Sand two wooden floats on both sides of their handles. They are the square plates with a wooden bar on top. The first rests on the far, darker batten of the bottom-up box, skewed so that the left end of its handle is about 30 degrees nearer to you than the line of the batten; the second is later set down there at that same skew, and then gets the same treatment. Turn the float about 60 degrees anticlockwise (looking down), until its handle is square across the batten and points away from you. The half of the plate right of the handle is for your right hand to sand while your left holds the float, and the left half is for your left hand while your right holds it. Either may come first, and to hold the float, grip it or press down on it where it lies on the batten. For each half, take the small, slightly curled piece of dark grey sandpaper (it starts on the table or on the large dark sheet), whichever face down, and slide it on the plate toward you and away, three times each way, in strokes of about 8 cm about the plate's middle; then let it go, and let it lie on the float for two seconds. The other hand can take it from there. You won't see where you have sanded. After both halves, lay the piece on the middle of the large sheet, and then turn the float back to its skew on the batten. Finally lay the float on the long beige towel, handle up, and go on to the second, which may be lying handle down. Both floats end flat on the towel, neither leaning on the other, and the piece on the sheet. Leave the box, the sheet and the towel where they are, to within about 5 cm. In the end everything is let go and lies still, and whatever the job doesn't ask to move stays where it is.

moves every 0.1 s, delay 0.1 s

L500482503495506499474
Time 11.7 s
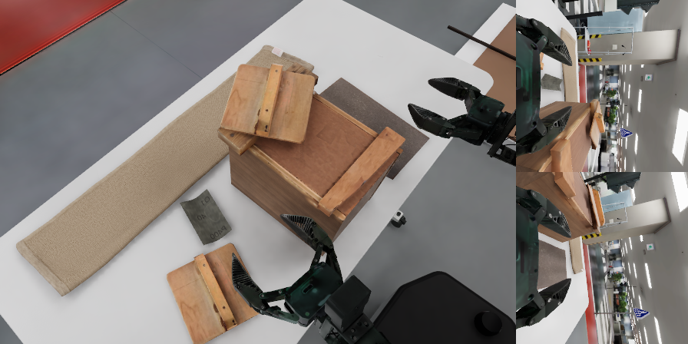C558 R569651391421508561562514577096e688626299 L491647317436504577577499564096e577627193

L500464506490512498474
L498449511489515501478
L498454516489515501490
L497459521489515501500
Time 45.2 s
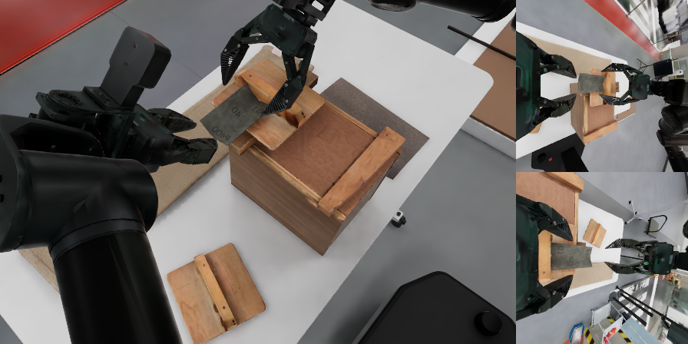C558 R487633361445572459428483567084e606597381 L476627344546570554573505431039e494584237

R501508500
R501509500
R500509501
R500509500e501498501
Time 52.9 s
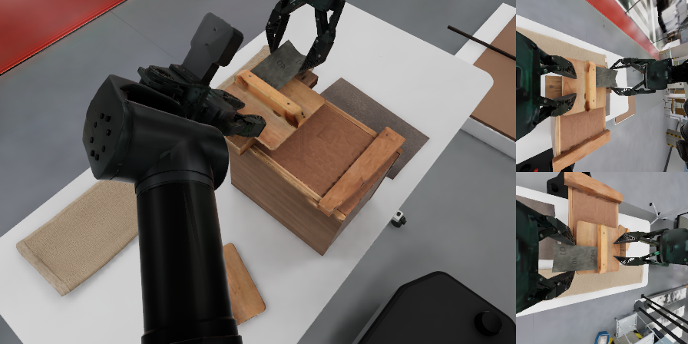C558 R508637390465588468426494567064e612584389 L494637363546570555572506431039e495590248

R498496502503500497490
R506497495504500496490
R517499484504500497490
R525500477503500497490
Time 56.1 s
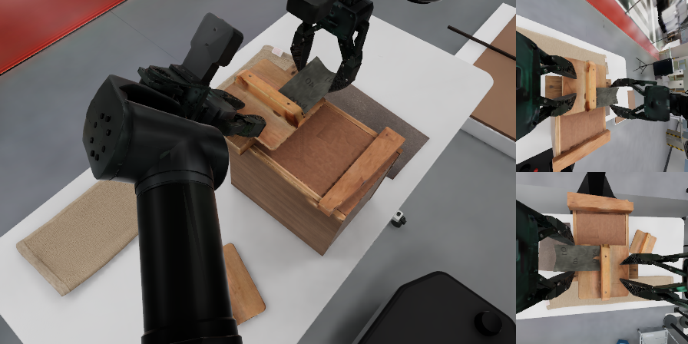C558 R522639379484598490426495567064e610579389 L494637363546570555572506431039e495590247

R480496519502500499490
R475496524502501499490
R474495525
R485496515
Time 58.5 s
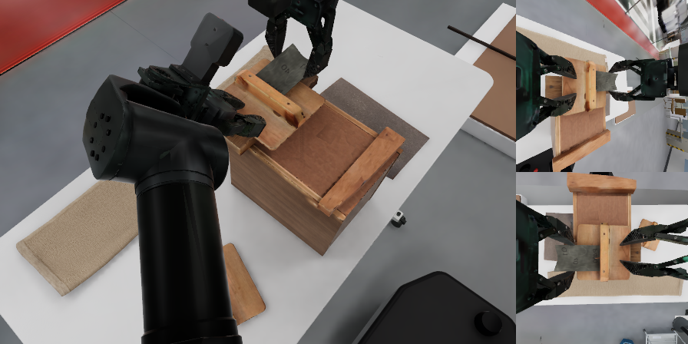C558 R512638387488599495426494567064e600573384 L494637363546570555572506431039e495590247

R500499499500500499521 L500501500500500500509
R499498500500500500518 L500489499500500500507
R500497500500500500509 L501476497
R501488500498500502500 L502475499501494500500
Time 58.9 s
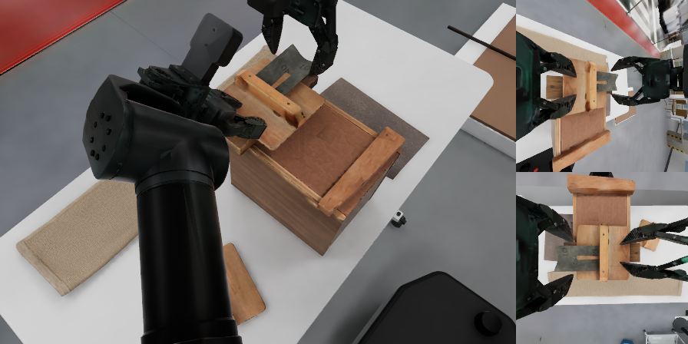C558 R512638387489599495426495567084e601573384 L494636362546571554573504432047e495589246

R501481501496500504500 L502480503502489500500
R500480502496500505500 L504487502502490499500
R499488499492499508500 L505488502502488499500
R499495497487499511500 L504487501502484499500
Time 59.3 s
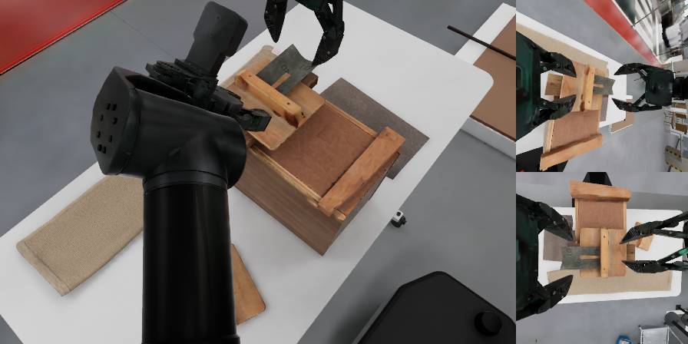C558 R512631387481597488426494566084e605573387 L494632362535570562585504447047e495589242

R501499500485500513500 L507485501503483499500
R500499499485499513500 L507486502503482499500
R500498498486499513500 L507486502503483499500
R499498498486499513500 L507485502503483499500
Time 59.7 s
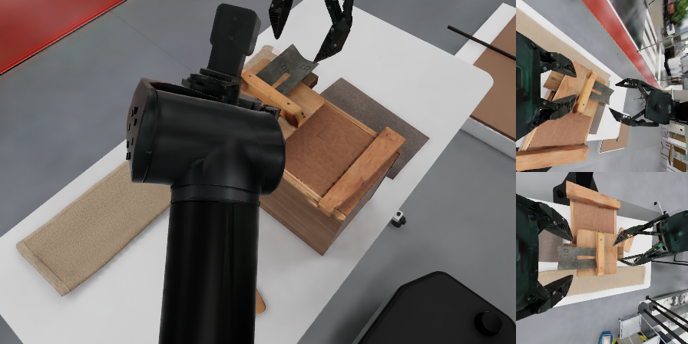C558 R511630386464588468426494567084e616581391 L495630362517569570596504472047e496593240

R500499499485499513500 L507485502503483498500
R500499499485499513500 L507485503503482498500
R501502502491500507500 L506485504503482498500
R501502502498501502500 L507484504504483498500
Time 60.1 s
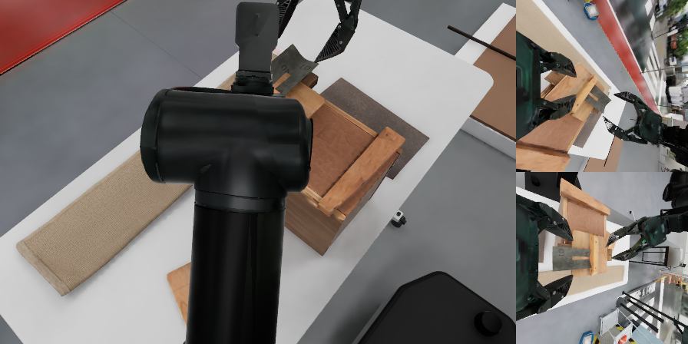C558 R512629386452574453426495567084e623588392 L496628362498569573600504499047e500602245

L504487503504490498500
L501492503503497497500e500501500
L497494502e495493494
L497495501
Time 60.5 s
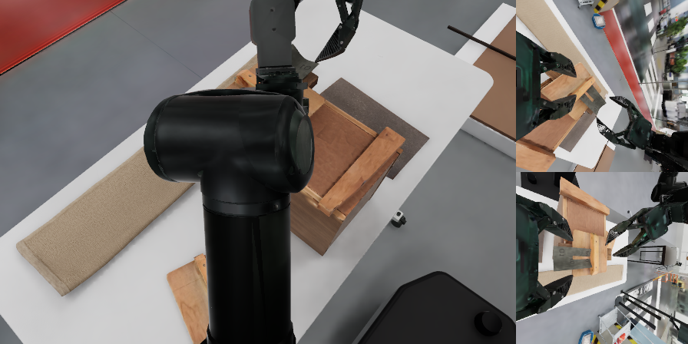C558 R511629386451574453426494567084e624589392 L497626363492567574600502508047e504608250

L500495502
L500494502
L500495501
L500496501
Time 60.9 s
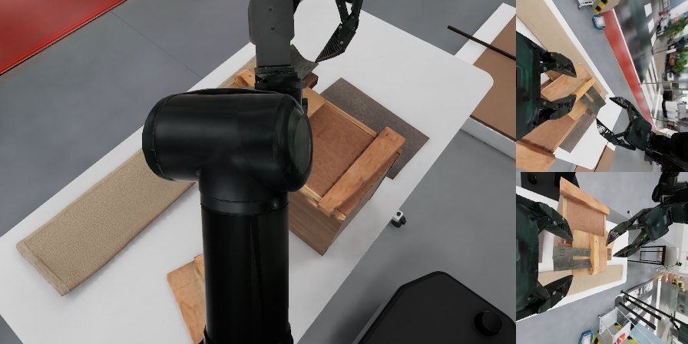C558 R511629386451574453426494567084e624589392 L498625363493567574600502508047e503608249

L499498501
hold
hold
hold
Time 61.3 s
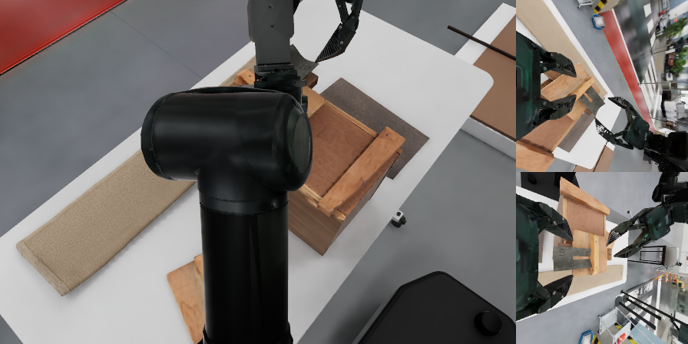C558 R511629386451574453426494567084e624590392 L497625363493566574600502508047e503608249

hold
R497506499503499504500
R494510498506498507500
R497511497506498506500
R499509498503499503500
R500508499
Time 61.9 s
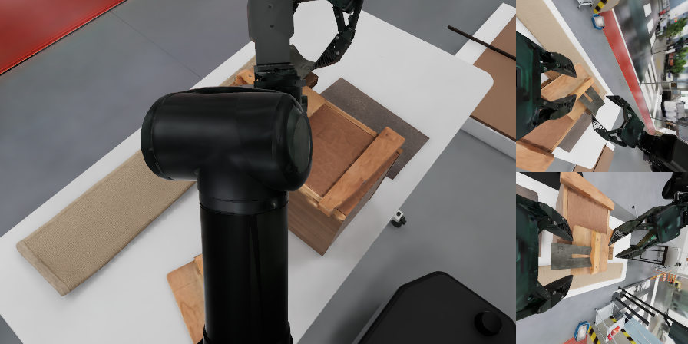C558 R509633385446573457426484565084e627592392 L497625363493566574600502508047e503608249

R500508500
R500508500
R500508500
R500508500
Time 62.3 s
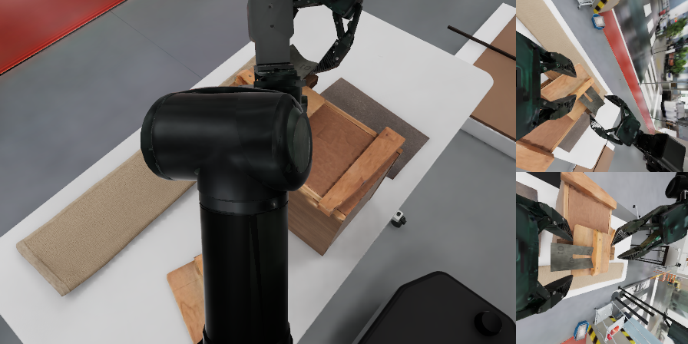C558 R509635385446573458426483565084e627594392 L497625363493566574600502508047e503608249

R500505500
R500502500
hold
hold
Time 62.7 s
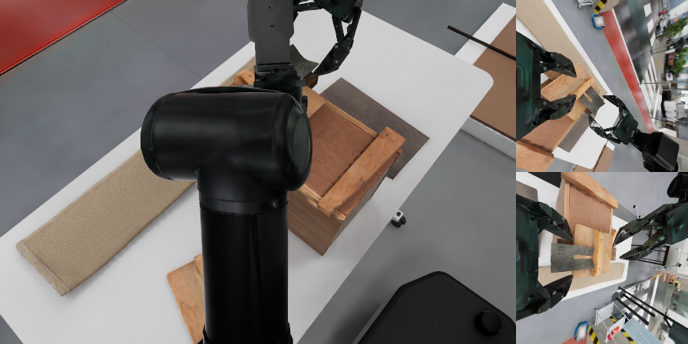C558 R509637385446573457426483565084e627594392 L497625363493566574600502508047e503608249

R500500500500500500470
R500500500500500500470
R500500500500500500474
R500500500500500500487
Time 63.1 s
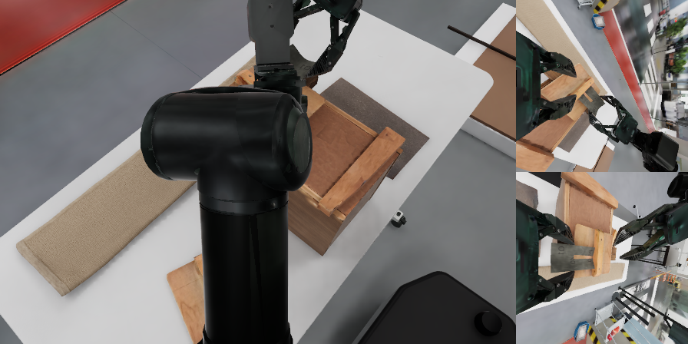C558 R509637385446573457426483565064e627594392 L497625363493566574600502508047e503608249

R500500500500500500491
R500500500500500500491
R500500500500500500491
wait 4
R503487502
R506474504
R517476511499502499490 Le493490491
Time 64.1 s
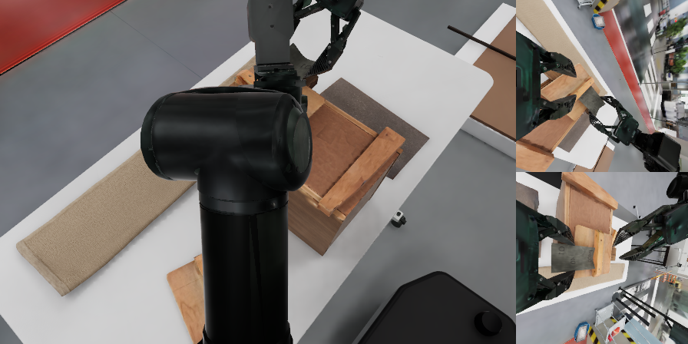C558 R511633386447573457426484565064e629593392 L497625363493566574600502508047e503607249

R527487517497505498490 Le491486488
R533496520496506497490 L499503498
R521498511497503499490 L502502500
R520497510497503499490 Le492486489
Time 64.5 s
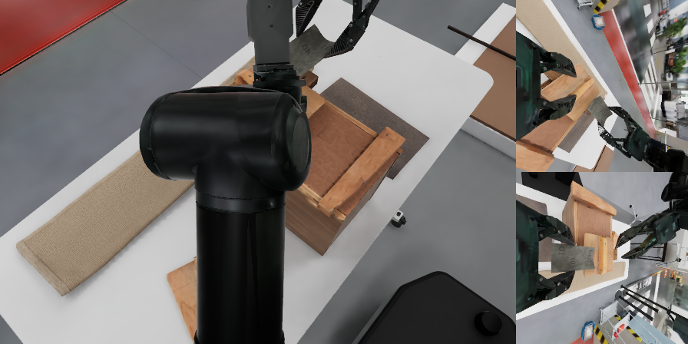C558 R521629393446573458430489570064e637590394 L497625363493567574600502508047e501604246

R527498512496505498490 Le490482487
R533497520496507497490 L498501498
R520498512498504498490
R520502509497503498490
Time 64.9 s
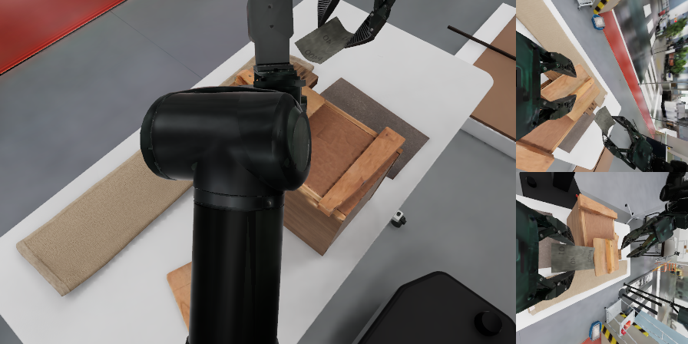C558 R530629398445572458435494576064e645590395 L497625363493567574600502508047e499601244

R527507509496505497490 Le493486491
R527508514496506497490 Le493485490
R522516507498502499490 L500501500500494500500
R521525504 L505500504500488499500
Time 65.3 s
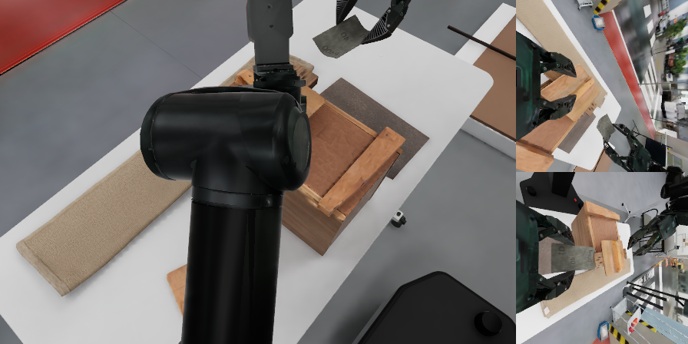C558 R539632402445572458438499579064e652590395 L497625363489567574599502512047e498599243

R519526503 L506500505500488499500
R515527500e513512494 L505500505501489498500
R513531498e512513493 L504502504501488498500
R515536496 L506503504500488498500
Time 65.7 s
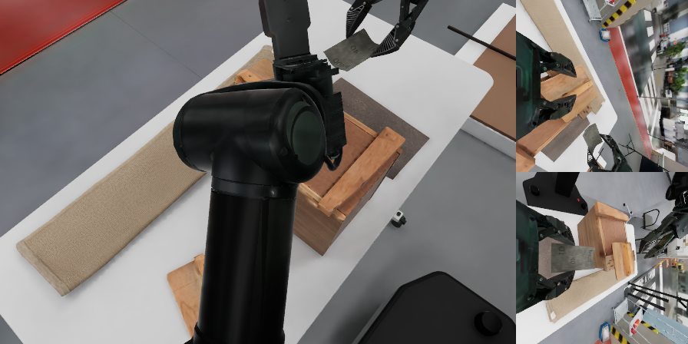C558 R546644402445572458438499579064e658593393 L498624365477566572595501530047e500602247

R510522498 L505503503499493499500
R510523499 L505503503500493499500
R511528499 L502503502500489499500
R516537498 L507504503500488498500
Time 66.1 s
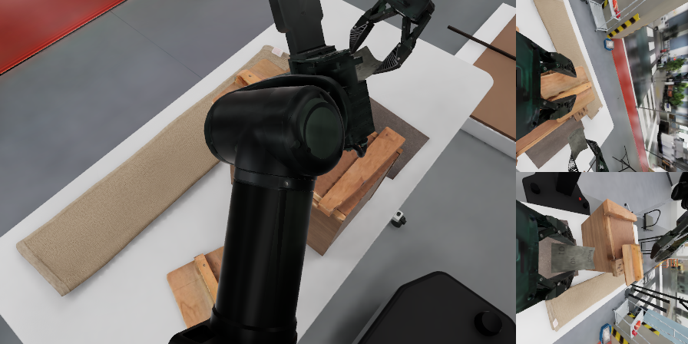C558 R549654402445572457438499579064e661596391 L499624366467565568591501542047e502605251

R511524498 L505504502500492498500
R510523499 L505505502500493498500
R511528500 L502504501499489498500e499496506
R516537498 L505505502499488498500e499495509
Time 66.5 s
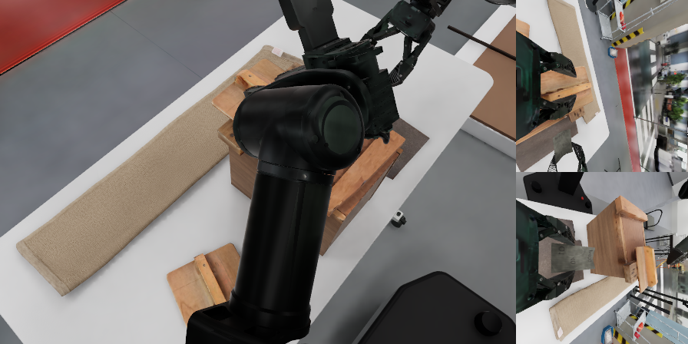C558 R553665401445572458438499579064e663598389 L500624368460566564584499555047e504608255

R511524498 L503504501499493500500
R508523499 L502510504500492499500
R506528499 L499514506500488499500
R509536497 L503520506499488498500e503499512
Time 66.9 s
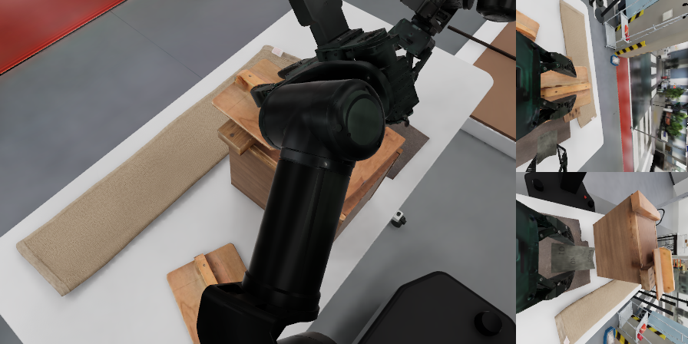C558 R557675401445572458438499579064e664601388 L500626370451565558576498565047e506608258

R507524498 L502515503498492498500e496491506
R503518500 L497512500498496500500
R500517501 L494512499499497500500
R501518499e495513494 L495514499
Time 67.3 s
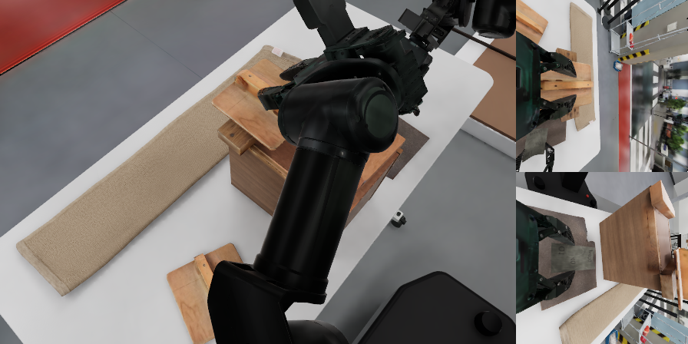C558 R558684401445572458438499579064e663605386 L501630372448566555571497570047e506608261

R501515499e496511494 L496512499
R500510499 L497510498499498500500e493490497
R500508501 L497509498e492488497
R501508501 L496508498
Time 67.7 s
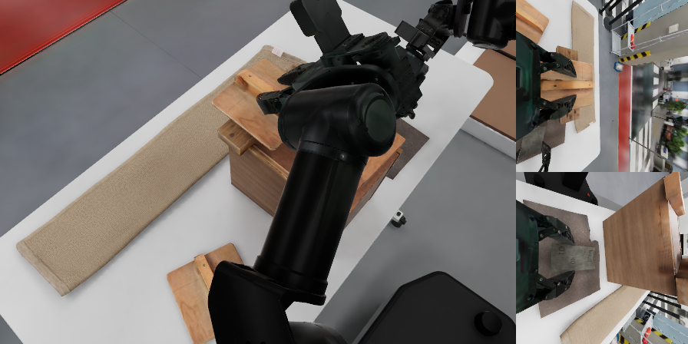C558 R559689400445572457438500579064e661609384 L501633372448566554570498571047e506608261

R500508500 L496507498499498499500
R501508499 L496507497
R501508499 L496507498
R501505500 L496507497e494491498
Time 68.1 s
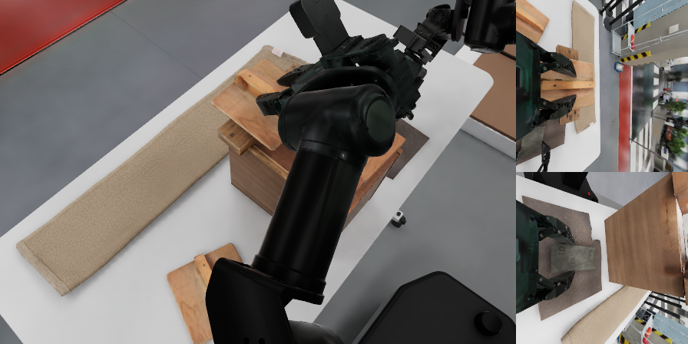C558 R559692400445572457438500579064e660610384 L500633373448566554570497571047e505607261

R500502500 L496506497e494491497
L496504496
L497503497
L497503497
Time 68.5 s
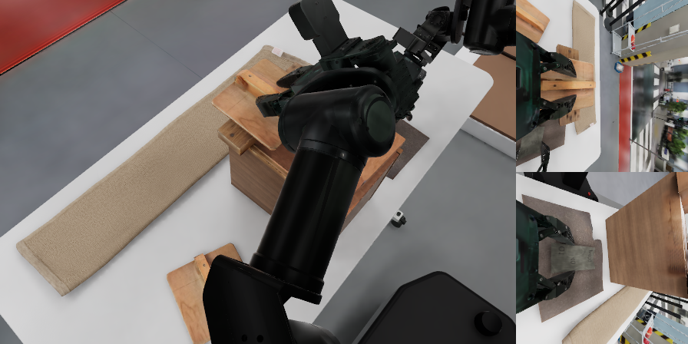C558 R559693400445572457438500579064e659610384 L500634373448566553570497572047e505606261

L497503497
L498502498
L499502499
hold
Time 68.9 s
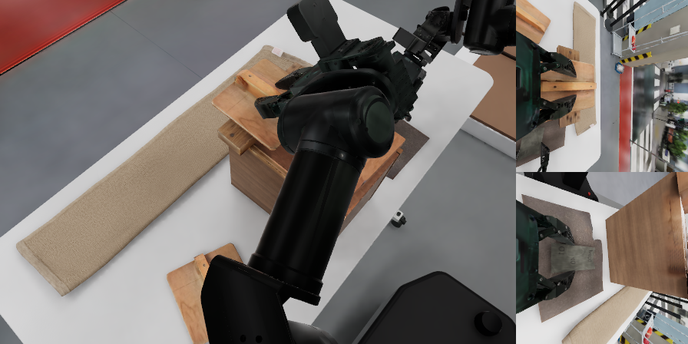C558 R559693400445572457438500579064e659610384 L500635372447567553569498572047e504605260

hold
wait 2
L498500502500499500500
L496500504
L497500503
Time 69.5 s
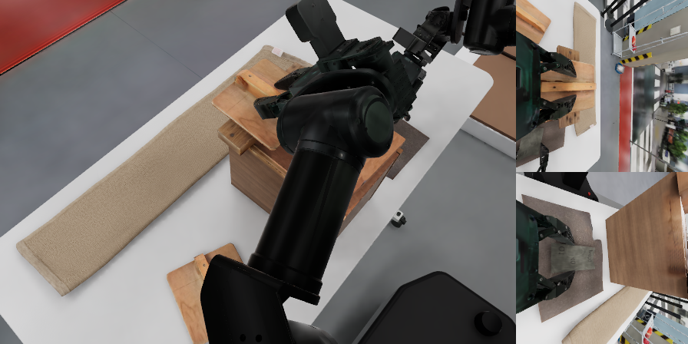C558 R559693400445572457438500579064e659610384 L499635372447567552568497573047e504605261

L499500501
hold
hold
R500500500500500500521 L500500501500499501460
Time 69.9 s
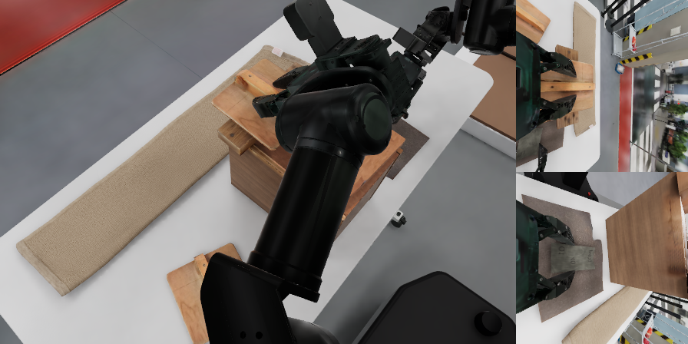C558 R559693400445572457438500579064e659610384 L499635373447567552568497573047e504605261

R500499500500500500521 L499500500500499501460
R500489500500500500517 L500501500500500500462
R500479500500500500508 L499500500500500500480
R500482500 L500500500500500500482e494490499
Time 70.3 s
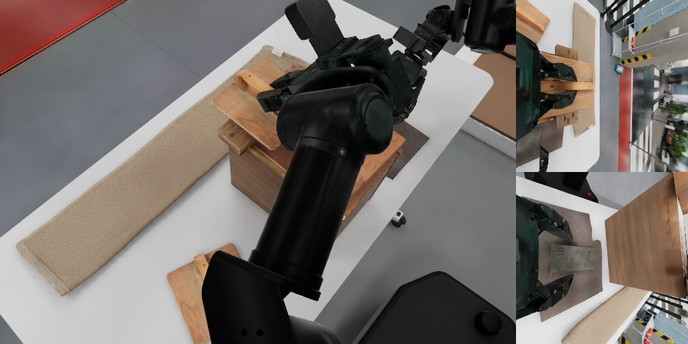C558 R559690400446572457438500579083e661609384 L499635373446566552568498573019e504604261

R503486503 L500500500500500500482e493488499
R506488504 L500500500500500500482
R507488506
R505490504
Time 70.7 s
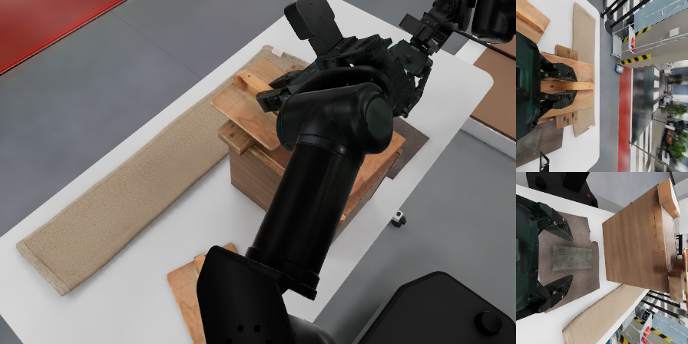C558 R561684402445572457438500579083e663606385 L498635373446566552568498573019e503602261

R504492503
R504493503 Le494488499
R504493503 Le493486499
R504493503
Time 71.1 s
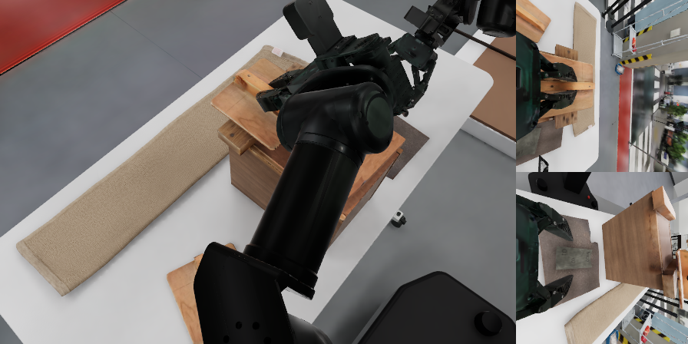C558 R562682403445572457438500579083e665604386 L499635373446567552568497574019e502600261

R504493503
R502496502
R501498500
Le496492500
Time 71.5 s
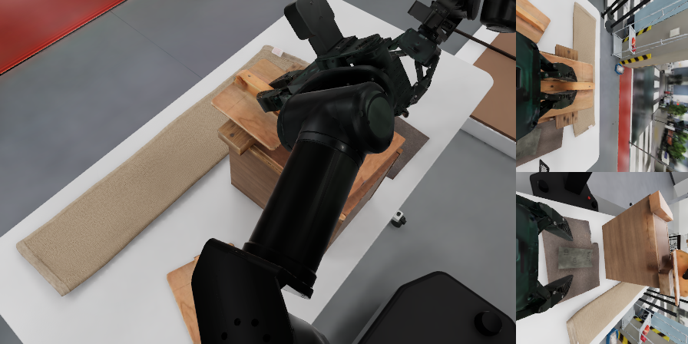C558 R563680404445572457438499579083e666603386 L499635373446567552568497574019e501599261

Le497492500
hold
hold
L500498500500507501490
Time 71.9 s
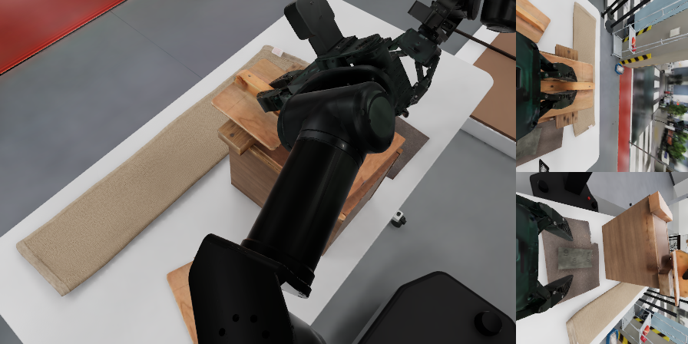C558 R563680404445572457438500579083e666603386 L499635373446567552568497573019e500597260

L501496499500515501490
L499497498499517502490
L497497498499517502490
L498497499500517502490
